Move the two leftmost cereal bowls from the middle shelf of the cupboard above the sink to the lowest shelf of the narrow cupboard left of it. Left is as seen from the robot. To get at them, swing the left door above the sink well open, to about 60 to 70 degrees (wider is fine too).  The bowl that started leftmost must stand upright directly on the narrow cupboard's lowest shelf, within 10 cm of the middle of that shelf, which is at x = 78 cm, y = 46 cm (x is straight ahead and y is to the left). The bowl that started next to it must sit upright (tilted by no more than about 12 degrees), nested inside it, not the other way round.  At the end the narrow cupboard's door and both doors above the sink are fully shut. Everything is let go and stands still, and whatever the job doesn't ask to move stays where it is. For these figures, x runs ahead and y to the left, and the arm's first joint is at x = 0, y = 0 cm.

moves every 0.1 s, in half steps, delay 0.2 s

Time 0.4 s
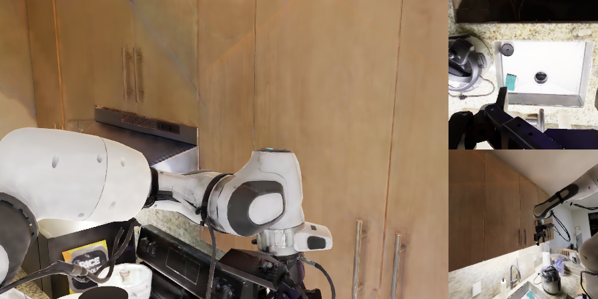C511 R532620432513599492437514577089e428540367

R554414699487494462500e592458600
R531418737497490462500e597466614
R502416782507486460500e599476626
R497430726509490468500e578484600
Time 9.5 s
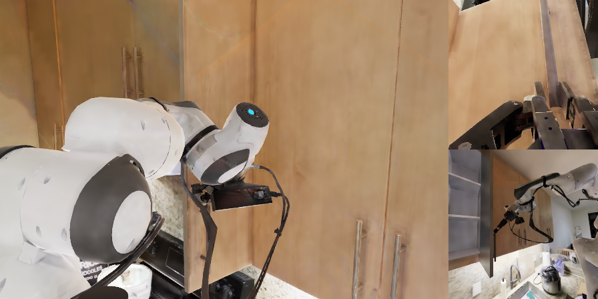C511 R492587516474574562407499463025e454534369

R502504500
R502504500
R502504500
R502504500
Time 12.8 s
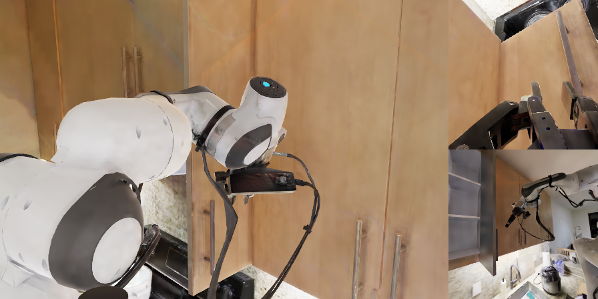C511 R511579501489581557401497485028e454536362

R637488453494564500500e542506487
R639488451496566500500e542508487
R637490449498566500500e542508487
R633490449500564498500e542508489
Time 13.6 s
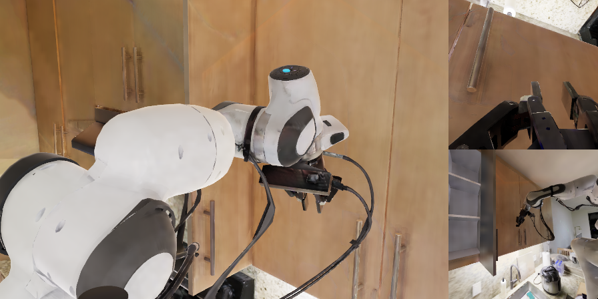C511 R553577482526586544414500551028e463538358

R577494472508536496500e528506495
R560494481508528496500e524504497
R540496493506518498500e518504500
R522496502504508500500e514502500
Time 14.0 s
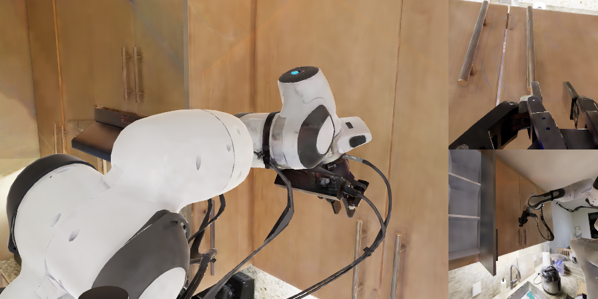C511 R567576474539584538429501570028e467539357

R510496510
R506498510
R504498510
R504500510
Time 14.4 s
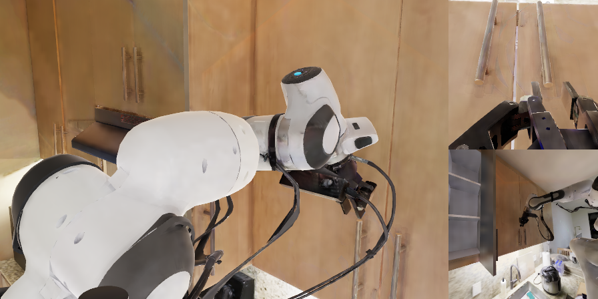C511 R570576472541583536434500575028e468539357

R504500510
R504500508
R502500506
hold
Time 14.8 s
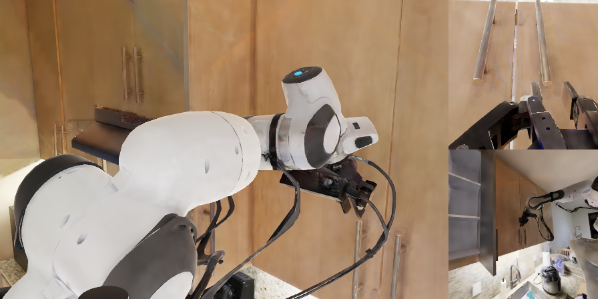C511 R571575473541583537433500575028e469539357

hold
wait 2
R514526512500500498508
R527550523500500498508
R527554523500500498506
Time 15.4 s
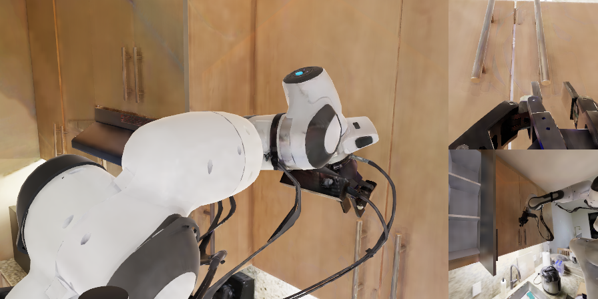C511 R571575474541583537433500574029e469539357

R523560523
R520556522
R516548518
R514544516
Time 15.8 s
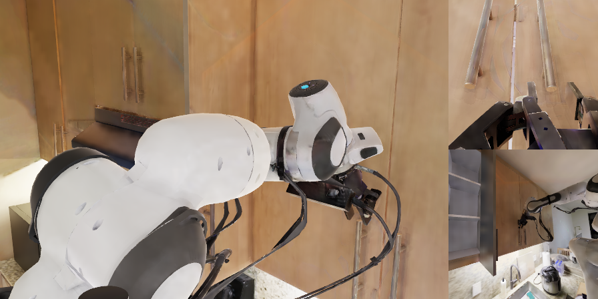C511 R575581477542583537433500575036e471538361

R508532510
R502522506
R498514502
R496510500
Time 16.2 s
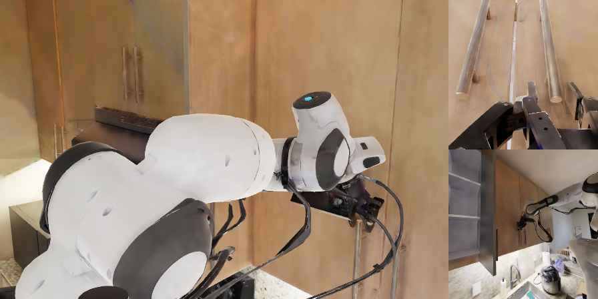C511 R578586479542583537434501575036e472537364

R496508498500498502464
R496508498500498502464
R496504498500498502467
R496502500502498502477
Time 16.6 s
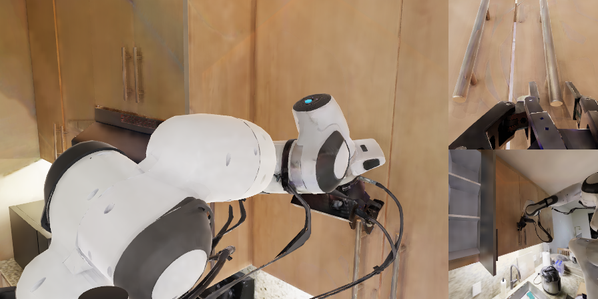C511 R578587479542583537433501575028e473537364

R500502494500500502487
R500502494500500502487
R500502494500500502487
R500500494
R500502494
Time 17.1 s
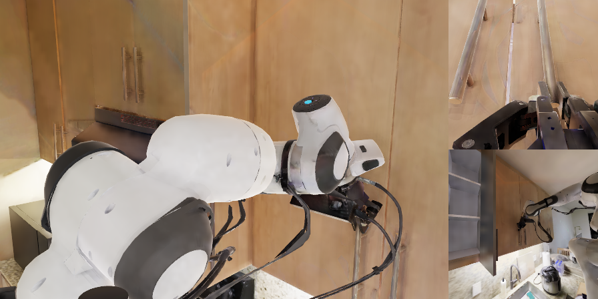C511 R577588480542583537433500574013e473537364

R500500494
R500500494
R478502479500506500490
R455502465500512500490
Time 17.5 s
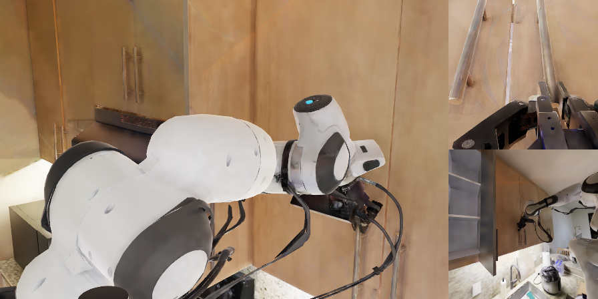C511 R577588480541583538432500574013e472537364

R431502452500518500490
R411502442498522500490
R407502440498522500490
R397502442498522500490
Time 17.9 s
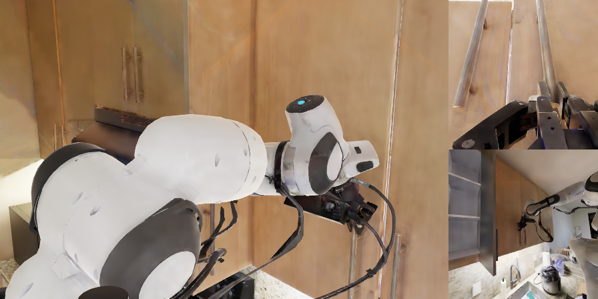C511 R573588477543583536436499577013e469537362

R391502446498520500490
R387502447498522498490
R407502458498516498490
R405502462498518496490
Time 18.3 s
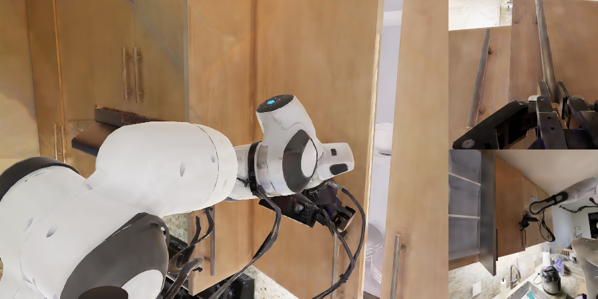C511 R562588471545583531444499583014e461539354

R401500466498518496490
R391500466498522496490
R409500472498518496490
R405500478500518496490
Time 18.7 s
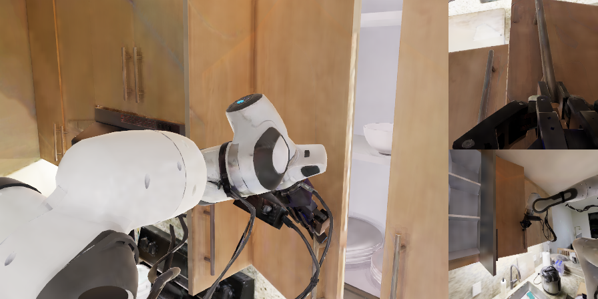C511 R550588467547584527451499587014e454543348

R404500480500518496490
R394500482500522496490
R410500486500516496490
R406500490500518498490
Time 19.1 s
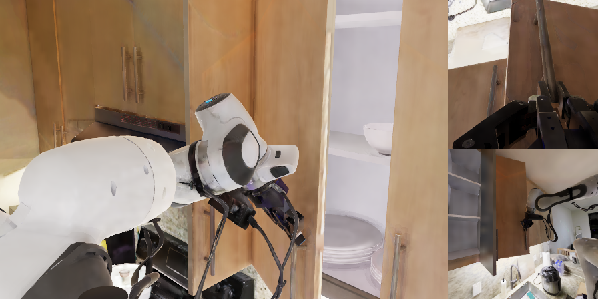C511 R538588464550584523459500591014e448546344

R400500494502518498490
R390500496502522500490
R408500498502518500490
R406500502502518498490
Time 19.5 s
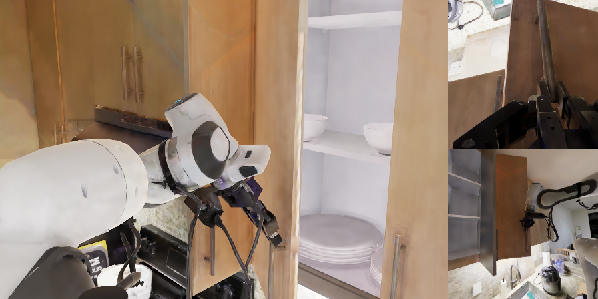C511 R527588463552583518467500594014e444548342

R402500508502520498490
R392500510502522500490
R410500510500518500490
R408500516500518500490
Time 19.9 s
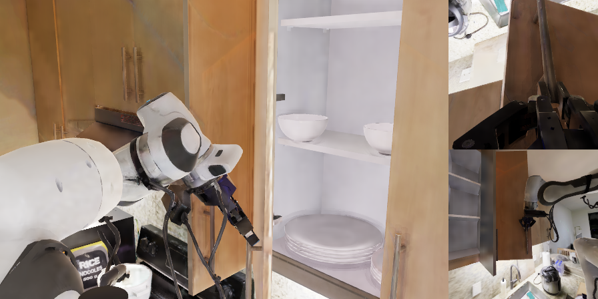C511 R515588464554583514475500597013e441549341

R406500520500520500490
R397500524500524502490
R412500520498520502490
R411500526496520502490
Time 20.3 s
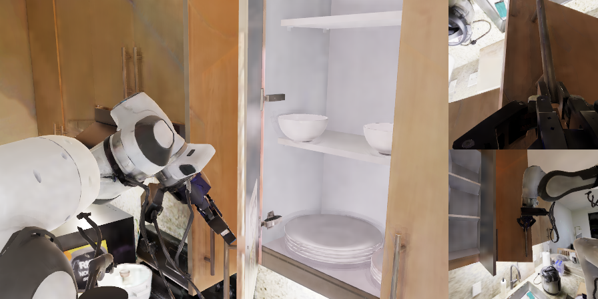C511 R504588466556582511482499598014e439548343

R407500532496522502490
R399500538496524502490
R391500546496526502490
R389500553496526502490
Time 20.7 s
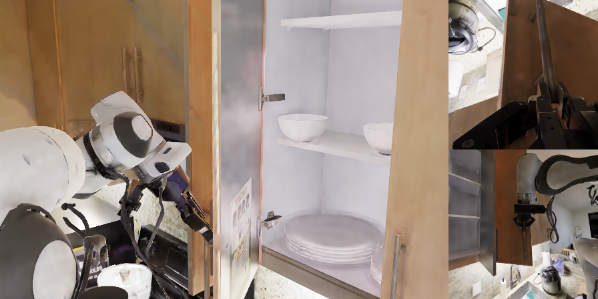C511 R493588470557582506490499600014e437546347

R409500544498520504490
R433500532498514504490
R456500519498508504490
R470500511498506502515
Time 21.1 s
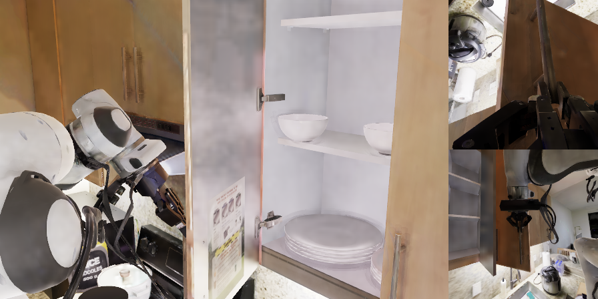C511 R482588475557582501500499600014e436542355

R476500509498506502515
R476500509500506502515
R480496508500504500506
R486492508
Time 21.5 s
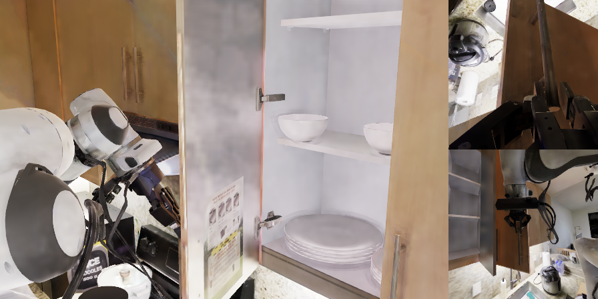C511 R479588476556583499501500600025e437540357

R492492506
R496494504
hold
hold
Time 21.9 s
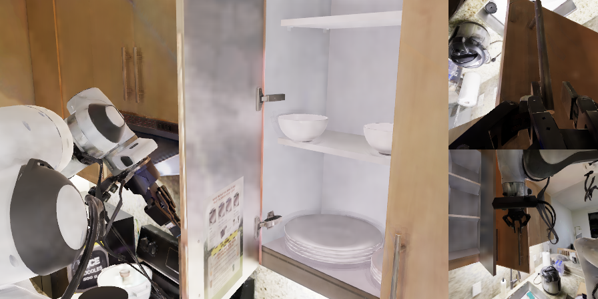C511 R477588477556583498503500600028e437540359

hold
hold
R488476490500498504500
R474450483500494508500
R455420463500486516500
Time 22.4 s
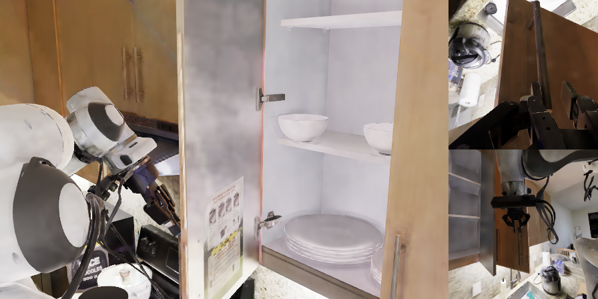C511 R477588477555583498503500600028e437539359

R443402443501478524500
R450390417501468530506
R462386401501462532506
R485388388501456528505
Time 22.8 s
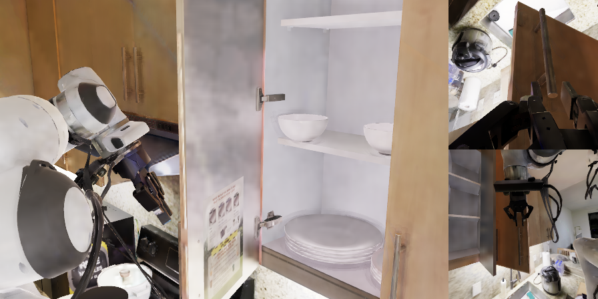C511 R470578473550587499499501600028e439541356

R503394386499454524500
R527404387498452518500
R544412391498452514500
R564418397500452508500
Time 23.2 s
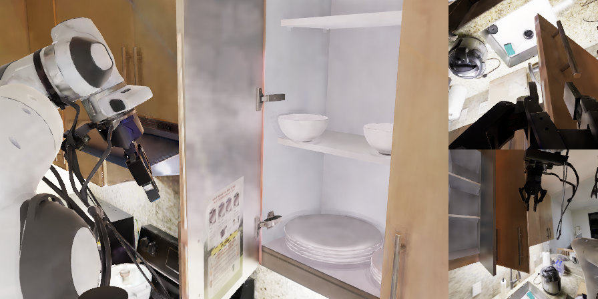C511 R468560457538592506480501598034e444546345

R580422400502454502500
R564446431502466498500
R541470461502478496500
R522490486500488496500
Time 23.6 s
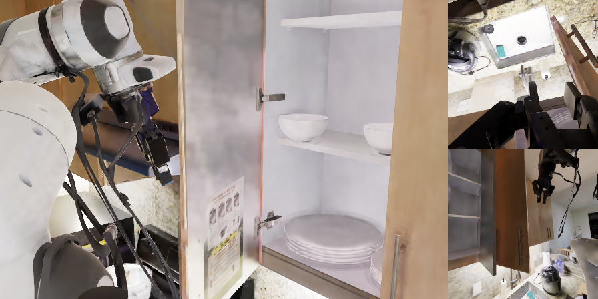C511 R476548441530595513461499592034e449551338

R514498498498492494500
R514500502498494494500
R514500502498496494500
R512500502500496494500
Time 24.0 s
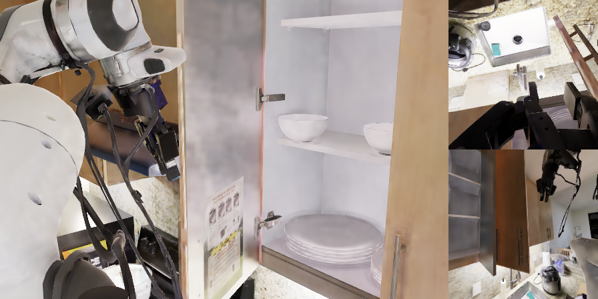C511 R478545438528595516455498590034e451552335

R508500502
R504502502
R502502504
R500502504
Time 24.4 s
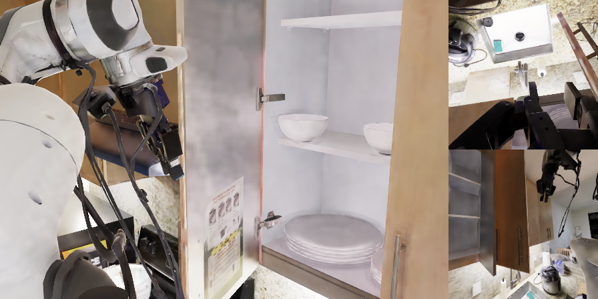C511 R479545437530594515454500589034e451552335

hold
hold
hold
hold
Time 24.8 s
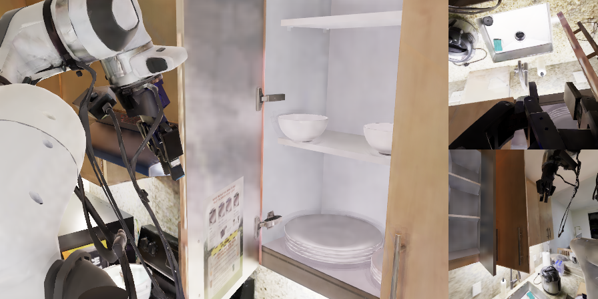C511 R479545438530594515454500589034e451552335

hold
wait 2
R508496500e504500498
R532484507506496496500e518500500
R566464521512492490500e540500499
